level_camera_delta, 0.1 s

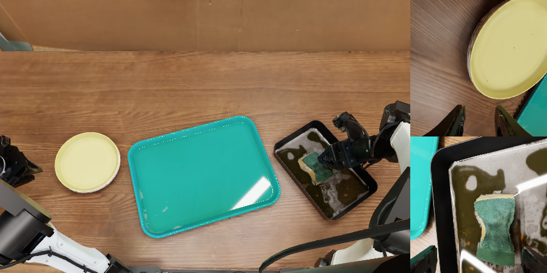R 332 803 332, -45 87 20, 84 34 42, 65. L -447 776 275, 30 93 22, 70 -37 60, 26. Camera 915, -1 90 44, 100 1 0

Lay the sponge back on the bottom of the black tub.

R503497499500500498501 L500496498500501502499
